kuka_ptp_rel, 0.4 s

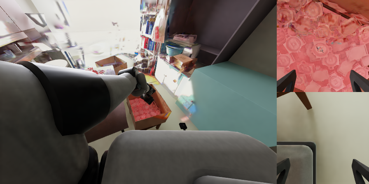R joints 57 33 19 -138 22 54 -2, 242 -277 -280, 38 1 -92, -1 -100 -1, 89. L joints -50 -28 24 4 -51 31 -19, 542 -32 -196, 19 -19 -96, -71 -70 0, 77. Torso joints 345. Base. Camera 65 62 433, 69 0 -72, 1 -100 1

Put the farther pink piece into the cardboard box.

R: PTP_REL {A1 -2.04, A2 0.00, A3 -3.19, A4 6.03, A5 -1.98, A6 -4.07, A7 0.00}
R: GRIP(89.0)
L: PTP_REL {A1 1.12, A2 0.00, A3 0.00, A4 0.01, A5 0.00, A6 -0.79, A7 0.90}
L: GRIP(78.2)
SET_torso({t1 30.5})
